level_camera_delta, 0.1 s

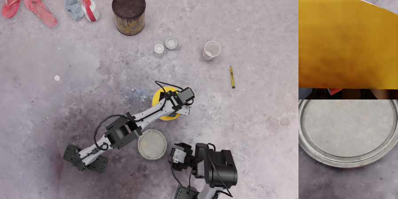R 119 1209 -123, -65 72 24, 35 1 94, 92. L 91 1137 113, 0 100 1, -18 1 -98, 29. Camera 1291, -1 99 13, 100 1 0

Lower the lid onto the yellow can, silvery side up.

R500500500500500500501 L500446499499500499499
